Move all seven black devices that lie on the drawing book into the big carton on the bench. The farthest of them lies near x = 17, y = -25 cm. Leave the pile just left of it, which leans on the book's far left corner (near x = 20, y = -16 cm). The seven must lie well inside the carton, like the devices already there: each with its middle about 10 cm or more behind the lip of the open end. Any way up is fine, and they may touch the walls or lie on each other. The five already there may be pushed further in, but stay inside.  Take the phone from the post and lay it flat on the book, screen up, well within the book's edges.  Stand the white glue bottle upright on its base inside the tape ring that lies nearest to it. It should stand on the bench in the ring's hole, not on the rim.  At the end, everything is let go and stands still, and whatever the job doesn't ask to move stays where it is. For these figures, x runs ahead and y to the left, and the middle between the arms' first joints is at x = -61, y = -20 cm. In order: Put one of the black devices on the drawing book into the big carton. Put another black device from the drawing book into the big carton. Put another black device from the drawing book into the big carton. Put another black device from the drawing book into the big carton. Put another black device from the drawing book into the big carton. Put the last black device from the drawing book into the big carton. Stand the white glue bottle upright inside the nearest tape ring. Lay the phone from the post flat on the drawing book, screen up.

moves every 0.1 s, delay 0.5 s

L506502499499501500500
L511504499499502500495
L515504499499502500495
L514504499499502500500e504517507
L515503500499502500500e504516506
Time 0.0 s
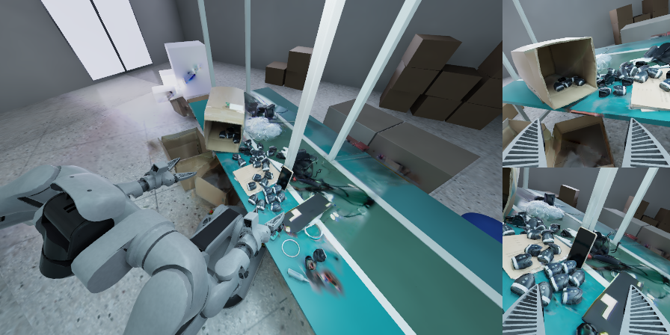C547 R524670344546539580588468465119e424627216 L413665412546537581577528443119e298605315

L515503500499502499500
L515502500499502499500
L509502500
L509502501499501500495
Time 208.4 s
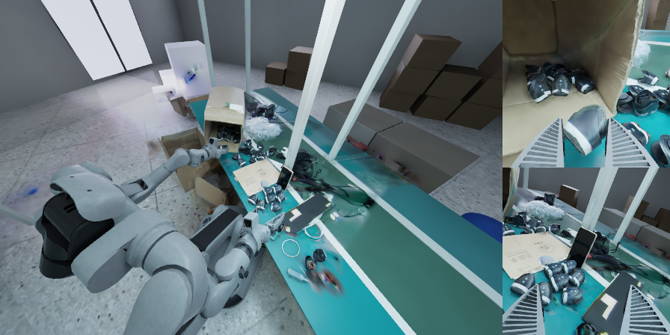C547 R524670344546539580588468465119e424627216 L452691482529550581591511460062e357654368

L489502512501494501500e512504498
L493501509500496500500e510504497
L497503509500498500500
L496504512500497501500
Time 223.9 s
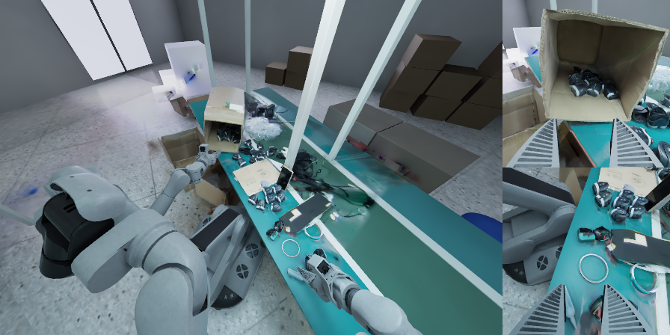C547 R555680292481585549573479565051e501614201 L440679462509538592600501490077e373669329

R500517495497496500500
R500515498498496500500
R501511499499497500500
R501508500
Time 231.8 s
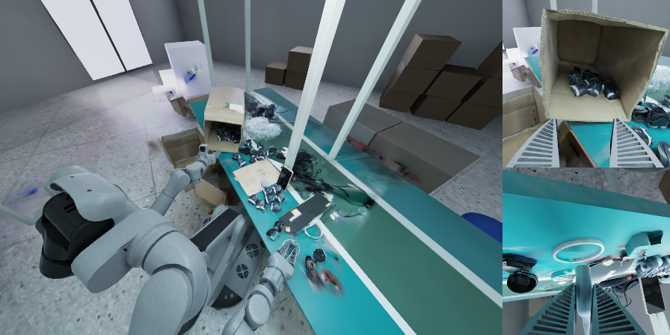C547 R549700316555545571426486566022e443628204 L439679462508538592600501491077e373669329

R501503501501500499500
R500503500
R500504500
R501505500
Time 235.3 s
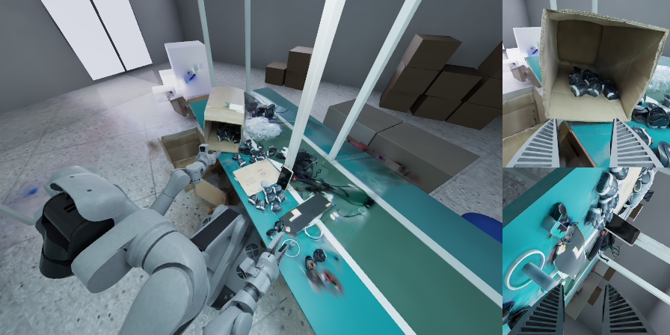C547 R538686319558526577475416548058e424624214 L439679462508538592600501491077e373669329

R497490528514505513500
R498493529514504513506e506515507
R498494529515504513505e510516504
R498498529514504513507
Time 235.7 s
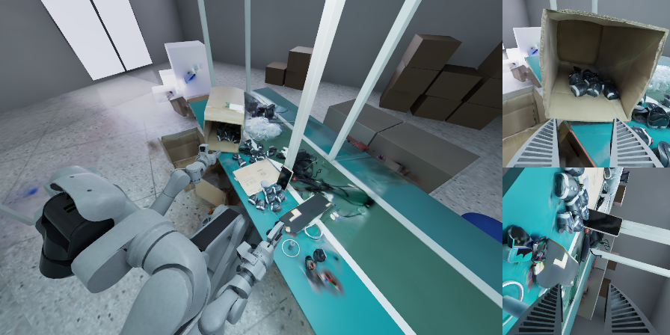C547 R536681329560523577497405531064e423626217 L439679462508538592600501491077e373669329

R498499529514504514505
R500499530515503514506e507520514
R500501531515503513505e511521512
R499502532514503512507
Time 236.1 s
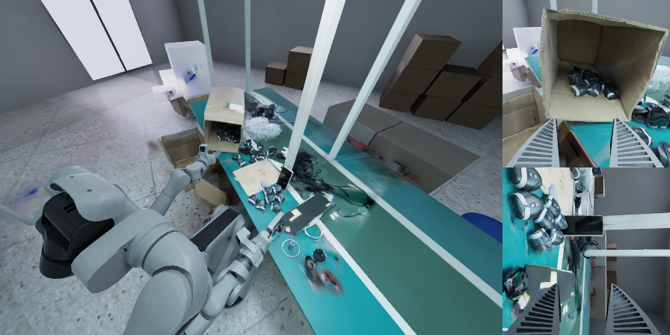C547 R535678340561519577517402510070e423632221 L439679462508538592600501491077e373669329

R499503533515503513505
R500503532516503514506e510521519
R499502534516502513505e514521517
R500503533514502512507
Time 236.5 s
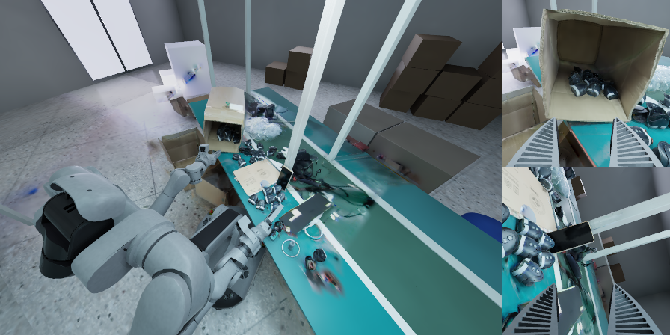C547 R534678352562515577536407489077e425639227 L439679462508538592600501491077e373669329

R499503534515502513505
R499502534516502513506e511517523
R500502534516502513505e515518521
R503503532515502512507
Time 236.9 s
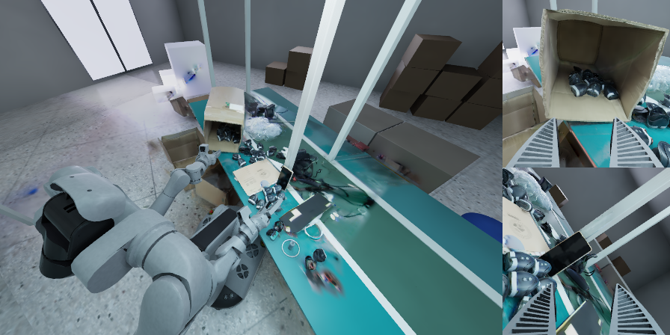C547 R533680365563510577552421468083e428647235 L439679462508538592600501491077e373669329

R504503531515502513505
R506504530516502513505e517515525
R509505529516503513500e522516524
R506502519509501506500
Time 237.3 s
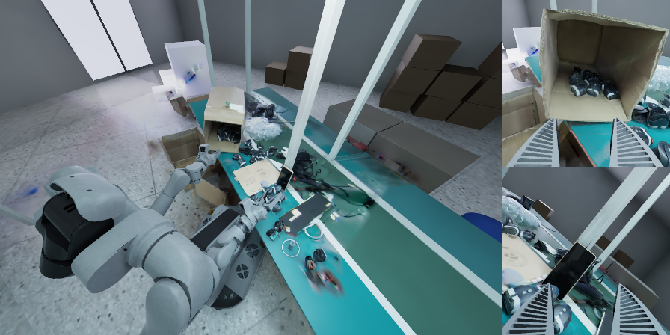C547 R533682378564506576564441451090e431653245 L439679462508538592600501491077e373669329

R507500515508501505500
R509504514509501508500
R511504514509502508500e516509514
R507501509506501505500e517508505
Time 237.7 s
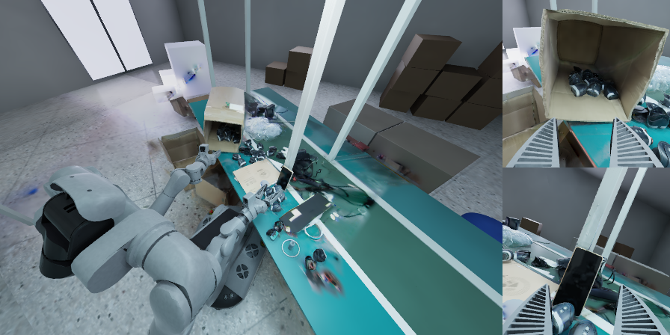C547 R535685389567502574571466438096e436659255 L439679462508538592600501491077e373669329

R505500508505500502500
R506501507505500503500
R506502506505501504500
R507501504504501503500
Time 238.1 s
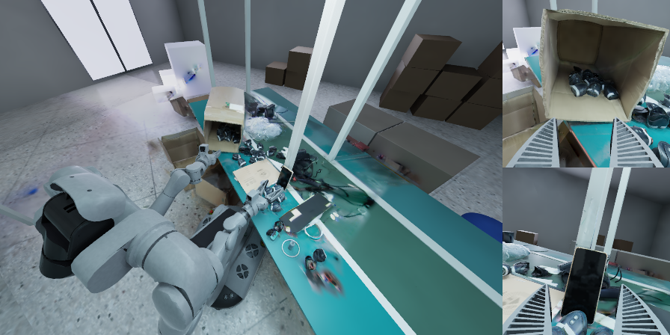C547 R538688396568501573572482433096e441662261 L439679462508538592600501491077e373669329

R506501503503501502500e511504502
R506501503503501502500e512504501
R505500504503500502500
R505500503504500502500
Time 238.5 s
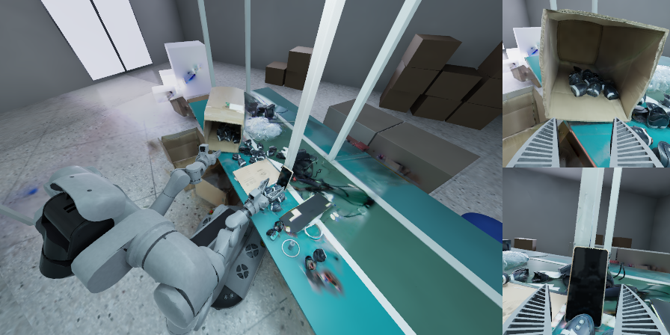C547 R539689399568499573573490432096e445664264 L439679462508538592600501491077e373669329

R503499502503500502500
R503499501
R503499499
R503499499
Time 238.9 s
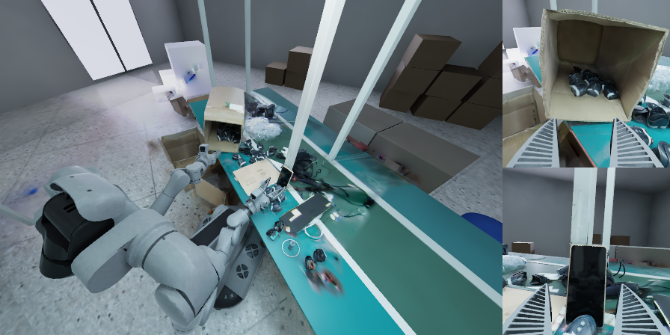C547 R541690401570499572572496431097e448665266 L439679462508538592600501491077e373669329

R503499499
R503499499
R502499499
hold
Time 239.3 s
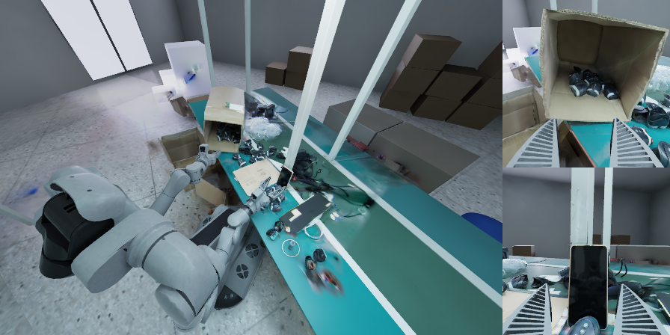C547 R541690402569498572572499431097e449666267 L439679462508538592600501491077e373669329

hold
hold
R509501509500502499500
R517502516500504499500
R515499515500504500500
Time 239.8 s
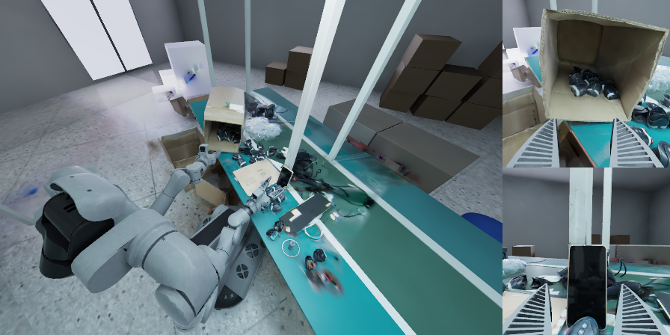C547 R542690402569498572572499430097e449666268 L439679462508538592600501491077e373669329

R512497513
R511501511500501499500e513503512
R510502510e514503510
R507499509500501499500
R505499508
R501500505
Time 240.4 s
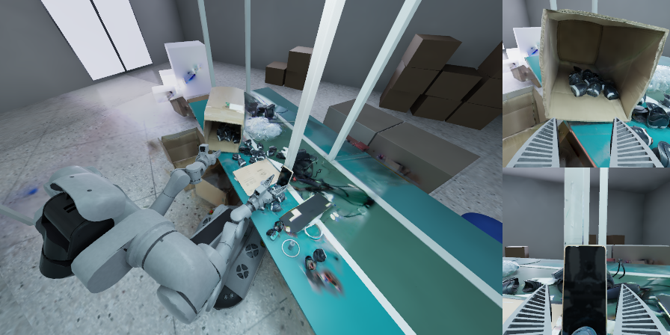C547 R547690406572498569569500428097e452666274 L439679462508538592600501491077e373669329

R501499504
R502500504
R503500504e508502501
R504501504e509502501
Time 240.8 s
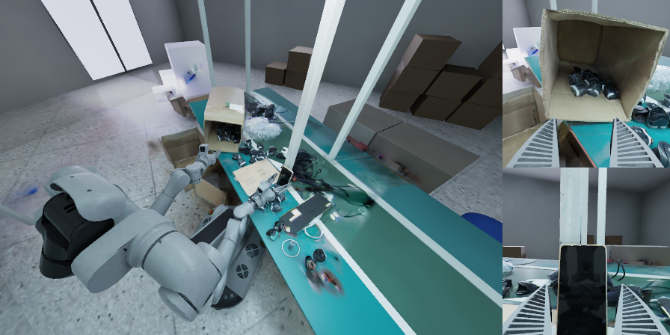C547 R552691409574498568568499426097e455667278 L439679462508538592600501491077e373669329

R503501504
R502501503
R500501502500500500495
R499502501500500500495
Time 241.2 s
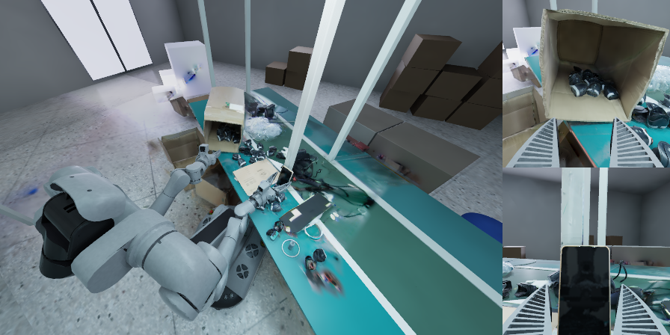C547 R553691411574498567567499426097e456667280 L439679462508538592600501491077e373669329

R498501500500500500490
R498501500500500500490
R498501500500500500490
R498500500500500500490
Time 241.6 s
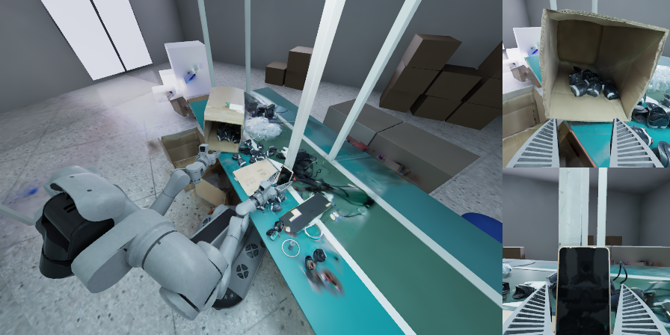C547 R554690412574497567567499426096e459667281 L439679462508538592600501491077e373669329

R499500500500500500490
R499501500500500500490
R500501500500500500490
R500501500499500500495
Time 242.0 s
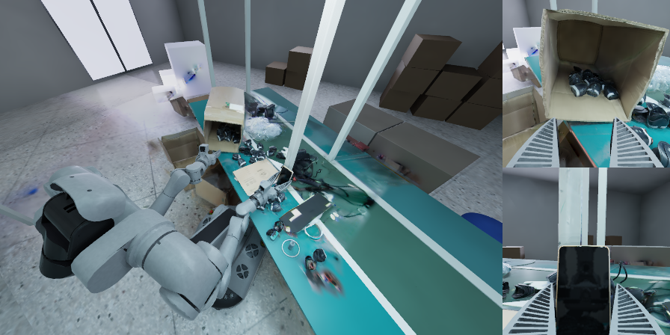C547 R554691412574497567567499426082e459667281 L439679462508538592600501491077e373669329

R500501500499500500495
R500500500500500500495
R500500500500500500505
hold
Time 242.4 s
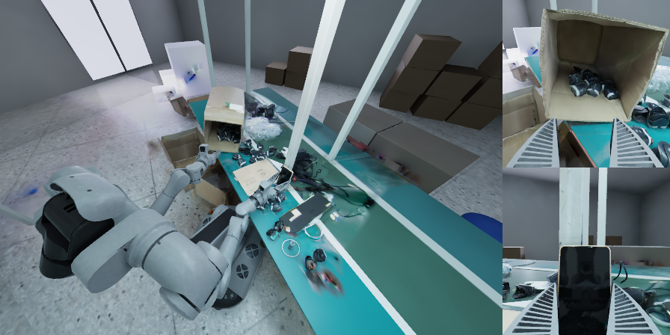C547 R554691412574497567567499426074e459667281 L439679462508538592600501491077e373669329

hold
R500489500501500499500
R500479500502500498500
R500471501502500497500
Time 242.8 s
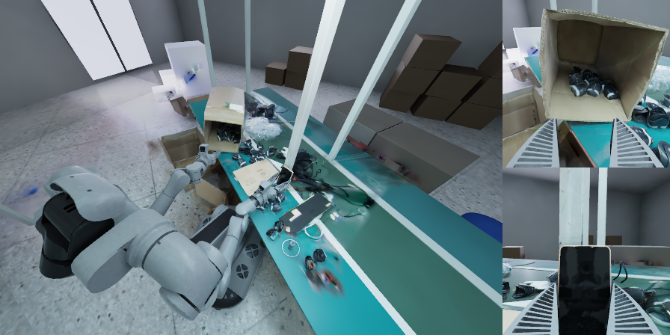C547 R554691412574498567567499426074e459667281 L439679462508538592600501491077e373669329

R500470501502500497500
R495471495501499499500
R489474490498499502500
R482485490493494504500
R479494491489488505500
R481500492487485505500
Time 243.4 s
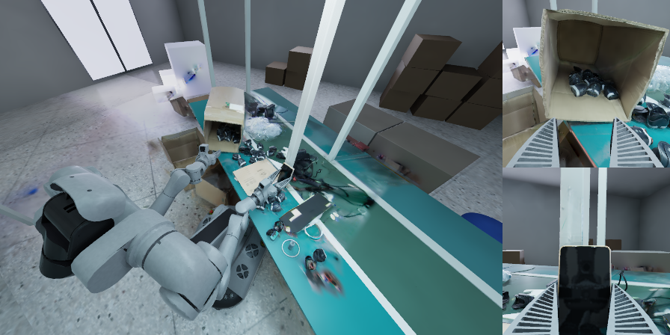C547 R554683413574494567567499426074e458667279 L439679462508538592600501491077e373669329

R485501493487485504500
R486501496488485504500
R487501497488485504500
R487500498488485503500
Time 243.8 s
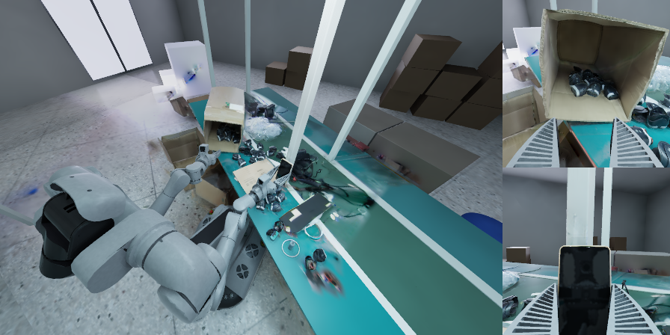C547 R549674411569501572572497431074e455667272 L439679462508538592600501491077e373669329

R487497500489484503500
R488496501489484503500
R488496502488485503500
R488496503488486504500
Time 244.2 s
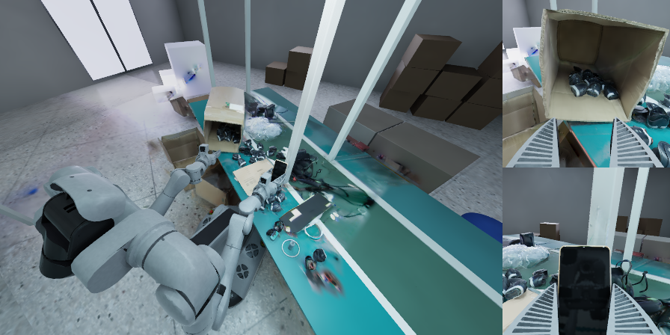C547 R542675409551520584586492449074e460668263 L439679462508538592600501491077e373669329

R489495504488486504500
R489497507487488504500
R490499509486490505500
R486502513484493506500
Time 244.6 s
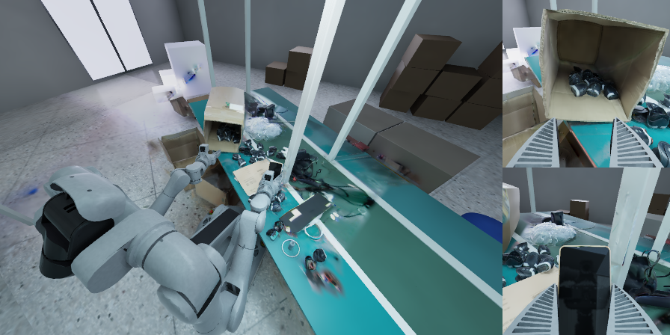C547 R535678409529538588596491472074e475669265 L439679462508538592600501491077e373669329

R493507514481496505500e586447538
R493513517478502507500e571444553
R496516520475508508500e552444569
R500516523474515507500e528450579
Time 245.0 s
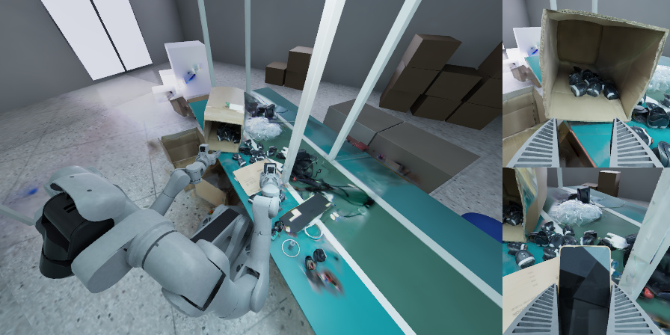C547 R528680410509556583600497492074e494666276 L439679462508538592600501491077e373669329

R502515527474520507500e539436570
R500515530475523506500e547419564
R511515528475527504500e548403562
R530514526477531502500e532406562
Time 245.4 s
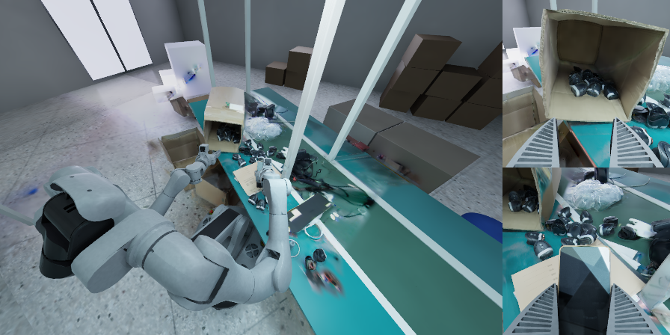C547 R519684416499568573600503498073e512656287 L439679462508538592600501491077e373669329

R538512527479533501500e510416564
R541499524487526498500e503436547
R531491527494521497500e490460537
R511494525497515500500
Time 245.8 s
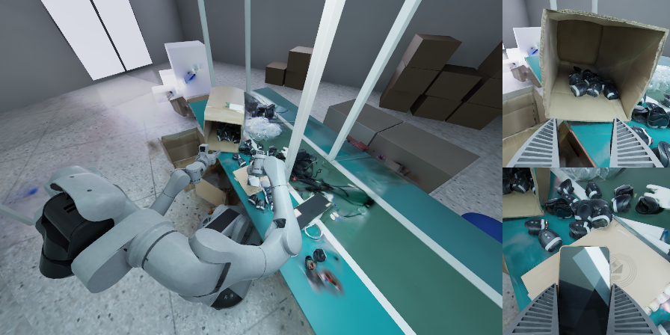C547 R507693424497582557599512488073e521642304 L439679462508538592600501491077e373669329

R496506514497509502500
R496509508498507501500
R497508505498507501500e492492510
R499506504499506501500e494490509
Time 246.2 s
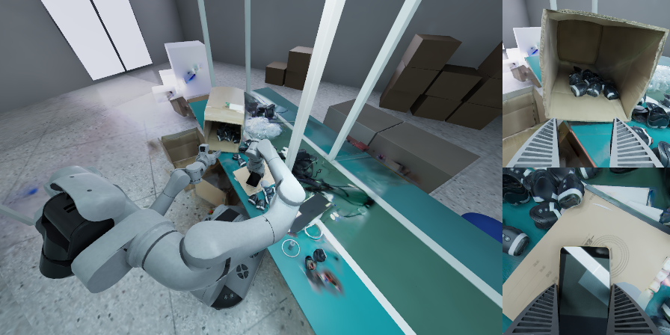C547 R513701429508594534590508457073e525620321 L439679462508538592600501491077e373669329

R501500509500505501500
R500499506
R498501503
R499503501500502501500e502490503
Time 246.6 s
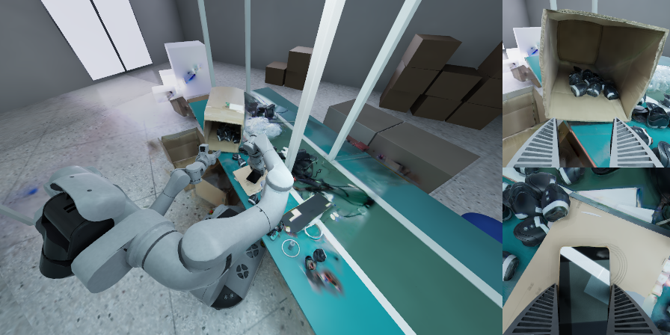C547 R514705433511595528583506445073e519617329 L439679462508538592600501491077e373669329

R499504501499503501500e501488504
R502496508501504500500
R501499507501503500500
R500501503
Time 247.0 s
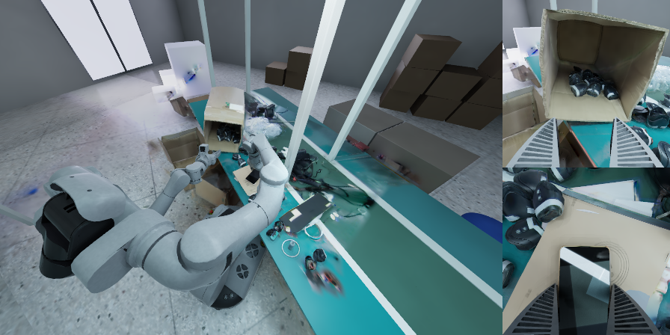C547 R514706434512596526580507440073e516615332 L439679462508538592600501491077e373669329

Re501495501
Re502495501
R501497502
R500498501
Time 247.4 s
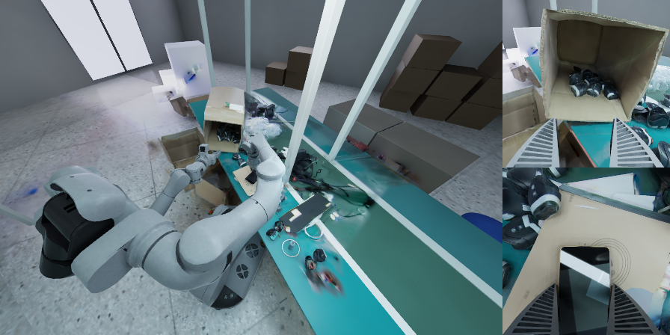C547 R513708434512596525578507438073e516613333 L439679462508538592600501491077e373669329

R500498501
R500498501
hold
hold
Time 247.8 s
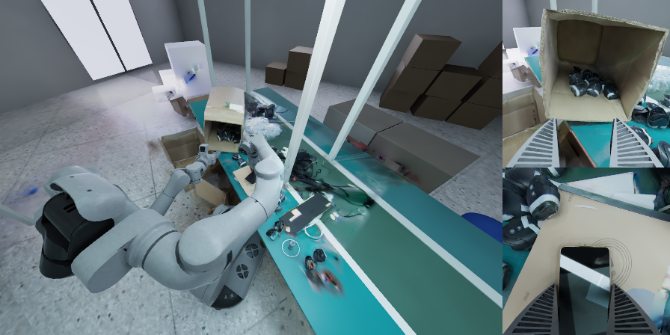C547 R513709435512596525577507437073e515612334 L439679462508538592600501491077e373669329

hold
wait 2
R500500500500500500523
R500501500500500500523
R500501500500500500515
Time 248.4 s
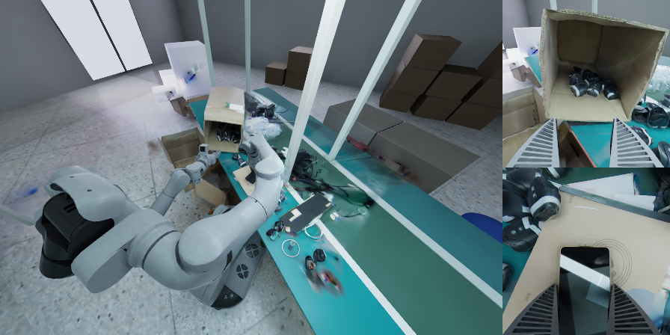C547 R513708435512596525577507437073e516611334 L439679462508538592600501491077e373669329

hold
hold
hold
hold
R500486498
